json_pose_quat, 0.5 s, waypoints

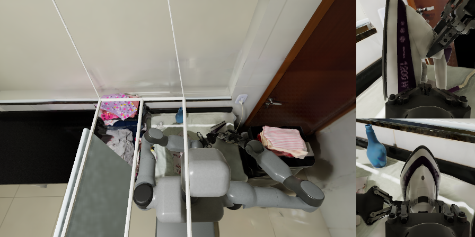R 496 -320 140, 69 38 -61, 49 -87 1, 52. L 512 -283 70, 58 -72 -37, -81 -51 -29, 0. Camera -105 43 1351, 52 0 -86, -2 -100 -1
{"right": {"position": [0.496, -0.320, 0.140], "rotation": [0.107, -0.868, -0.230, -0.426], "gripper": 0.052}, "left": {"position": [0.512, -0.283, 0.070], "rotation": [0.161, 0.681, -0.470, 0.537], "gripper": 0.000}}

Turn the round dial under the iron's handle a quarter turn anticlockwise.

{"right": {"position": [0.494, -0.315, 0.140], "rotation": [0.114, -0.867, -0.233, -0.425], "gripper": 0.010}, "left": {"position": [0.491, -0.252, 0.068], "rotation": [0.135, 0.683, -0.433, 0.572]}}
